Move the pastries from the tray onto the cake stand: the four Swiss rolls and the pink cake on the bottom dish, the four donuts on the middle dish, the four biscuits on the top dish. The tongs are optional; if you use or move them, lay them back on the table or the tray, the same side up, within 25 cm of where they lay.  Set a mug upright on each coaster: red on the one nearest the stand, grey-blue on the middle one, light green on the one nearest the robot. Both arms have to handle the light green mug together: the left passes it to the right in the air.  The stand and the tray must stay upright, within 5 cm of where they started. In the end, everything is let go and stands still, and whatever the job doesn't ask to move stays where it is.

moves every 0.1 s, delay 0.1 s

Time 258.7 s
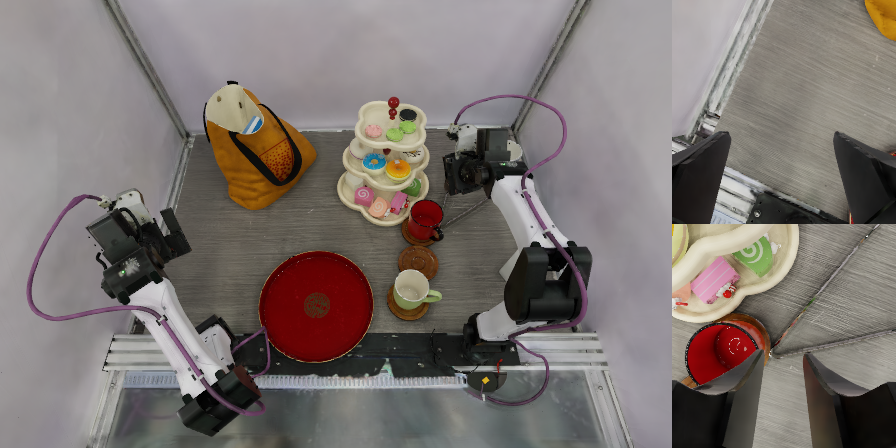C560 R573700400482574565596499529031 L393681344467565569591501542086

R562514550496509500500
R561514548495509501500
R560515545494509501500
R552517539494508501500
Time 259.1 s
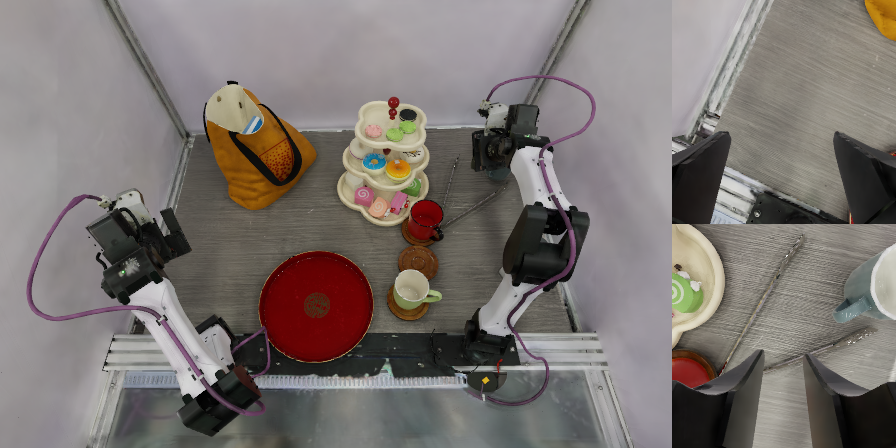C560 R594700418491574566599498515031 L393681344467565569591501542086

R545518534494506502500
R533519524495504501500
R526517519496503501500
R515517509496501501500
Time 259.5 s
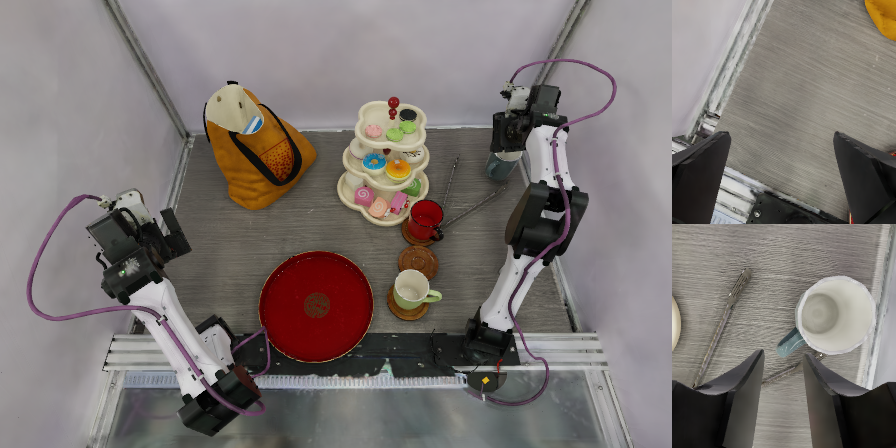C560 R606700428496574567600498508031 L393681344467565569591501542086

R508517503496500501500
R505518499496500501500
R504518498496500501500
R504518499496500501500
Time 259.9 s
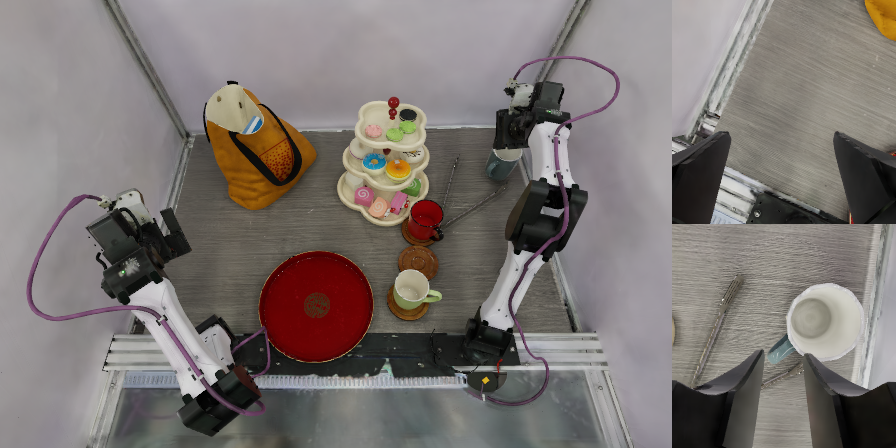C560 R607700430496575567600498508031 L393681344467565569591501542086

R504517499496500501500
R504517499496500501500
R504513499
R502505500
hold
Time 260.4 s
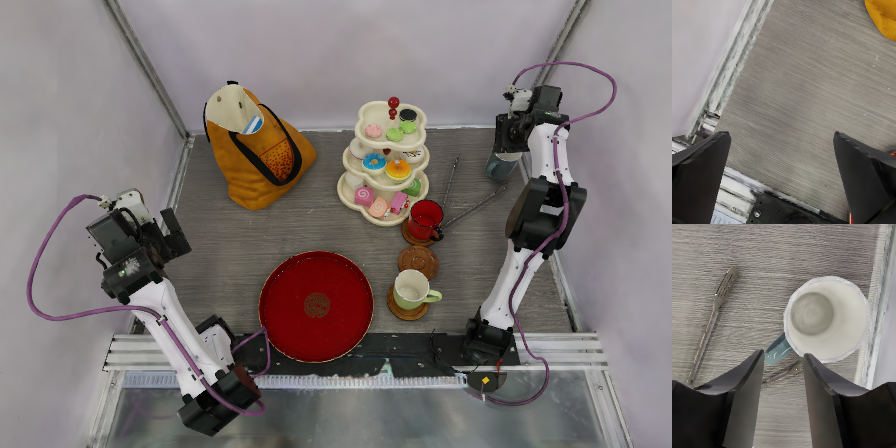C560 R609705429496577563600500507031 L393681344467565569591501542086

R499496501
R499496501
R499497501
R499497501
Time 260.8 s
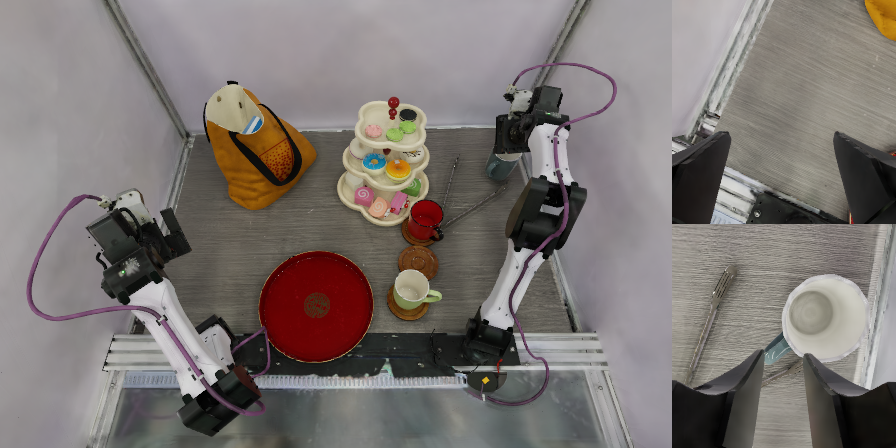C560 R609705429496577563600499507031 L393681344467565569591501542086

R499497501
R499497501
R499498501
R499498500
R499499500
hold
R499507506502499500500
R500514512503500499500
R500523516
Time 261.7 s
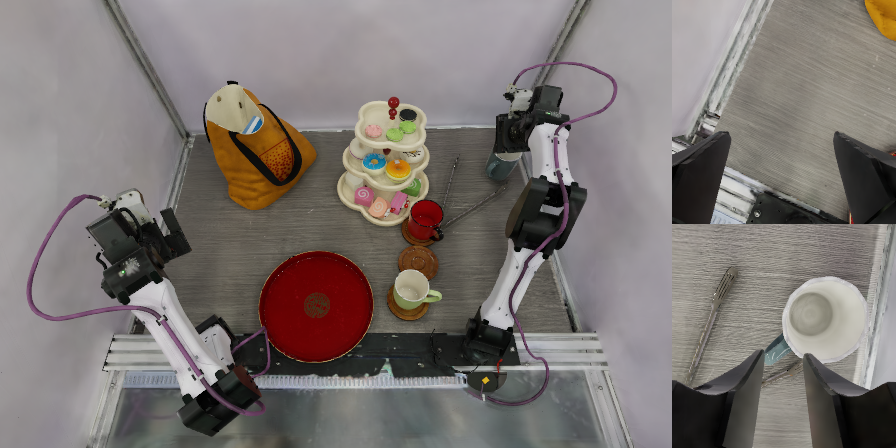C560 R609704430496576565600499508031 L393681344467565569591501542086

R499532517501500500500
R499540514
R497542513497500501500
R495538510497500501500
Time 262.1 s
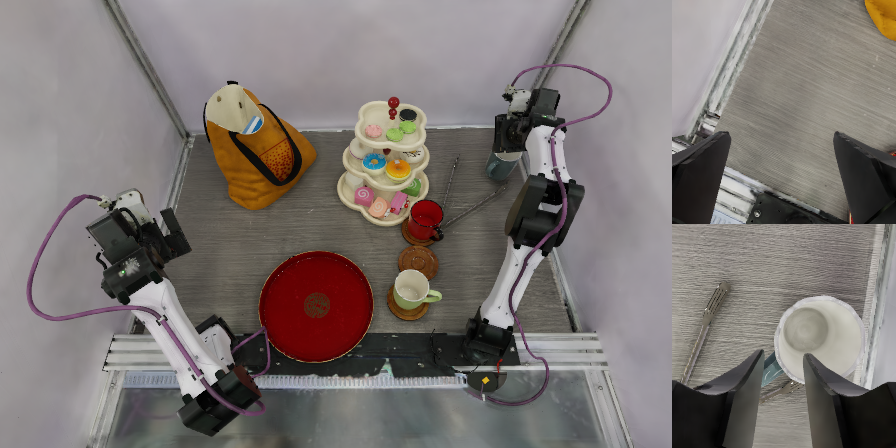C560 R610711434496575566600499508031 L393681344467565569591501542086

R494532509
R495523506
R496517504
R497515502
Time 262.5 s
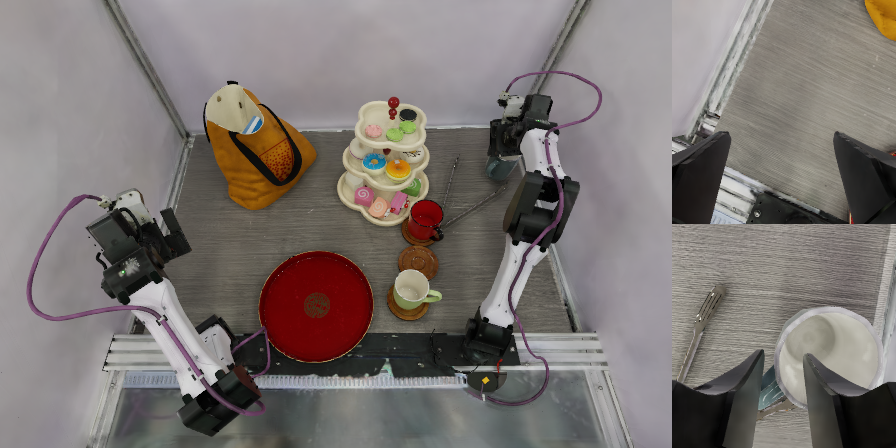C560 R610715436495575566600499508031 L393681344467565569591501542086

R497515501
R496516500497501501500
R496516499497501501500
R497515499497501501468
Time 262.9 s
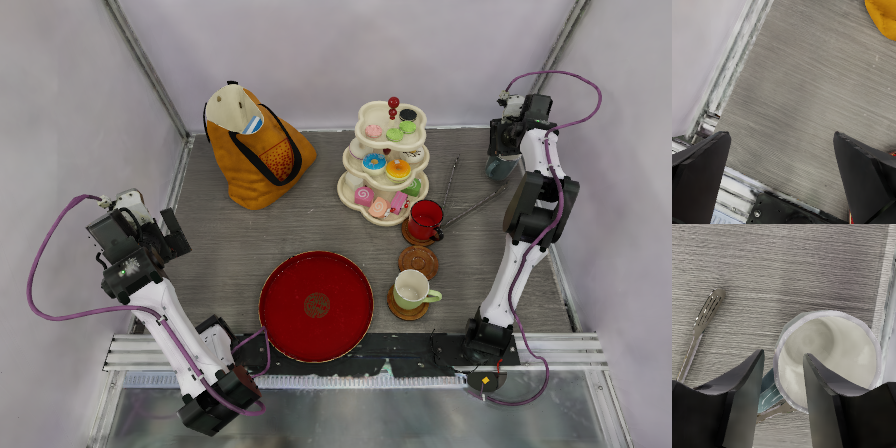C560 R610716437495575566600499509031 L393681344467565569591501542086

R497511498498501501468
R500504499499501500481
R501504498499501500494
R501504498499501500494
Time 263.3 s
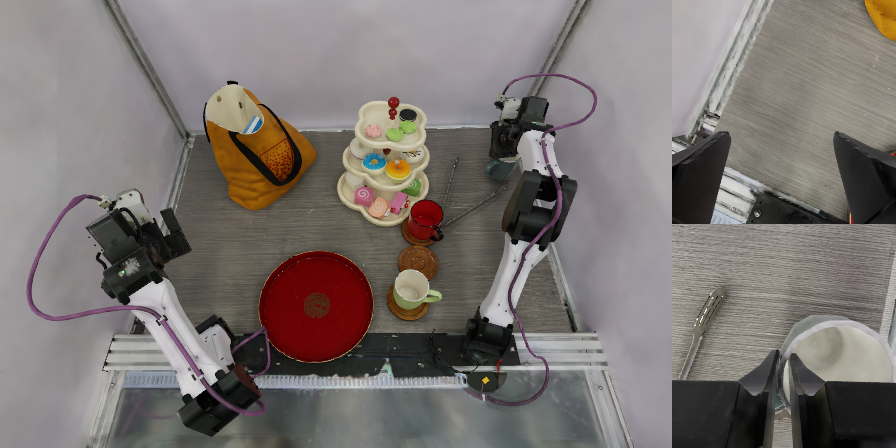C560 R609718437495576565600499509007 L393681344467565569591501542086

R501503498499501500494
R500503498
R500504498
R500504498
